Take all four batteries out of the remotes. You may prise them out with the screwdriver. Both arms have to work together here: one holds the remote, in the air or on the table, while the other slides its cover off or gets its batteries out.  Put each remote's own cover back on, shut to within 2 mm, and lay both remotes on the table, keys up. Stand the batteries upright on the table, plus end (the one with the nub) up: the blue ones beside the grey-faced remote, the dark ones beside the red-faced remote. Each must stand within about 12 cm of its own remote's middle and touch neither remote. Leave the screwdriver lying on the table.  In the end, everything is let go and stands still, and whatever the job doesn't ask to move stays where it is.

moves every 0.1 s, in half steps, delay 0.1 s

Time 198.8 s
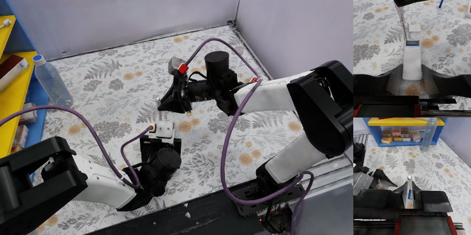C554 R482645365402521500499497600012 L486674348508536593600501491054

R504504501 L508500502
R502506500 L508500502
R502506500 L508500502
R500506500 L508500502
R500508500 L508500502
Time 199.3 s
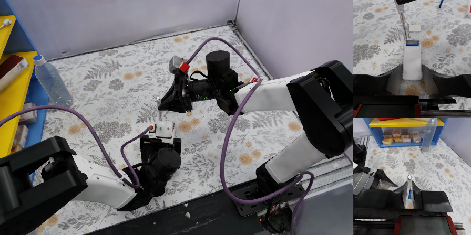C554 R482645365402520499499499600012 L486674348508536593600501491054

R500508500 L508500502
R500506500 L508500502
L508500502
L508500502
L508500502
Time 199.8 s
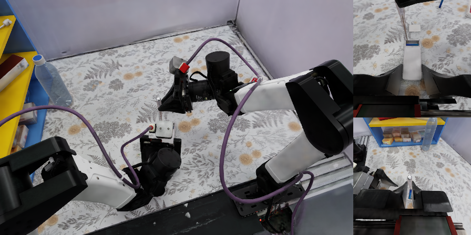C554 R483646365402521499499499600012 L486674348508536593600501491054

R500506500 L508500502
R498512500500500502490 L508500502
R498518498 L508500502
R498518498501502504490 L508500502
R498508498 L508500502
R498504500 L508500502
R498504502 L508500502
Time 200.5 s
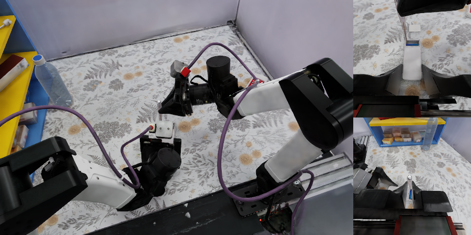C554 R483648365402519499499499600012 L486674348508536593600501491054

R495504503 L508500502
R491506502 L508500502
R489506504 L508500502
R485506503 L508500502
R487506503 L508500502
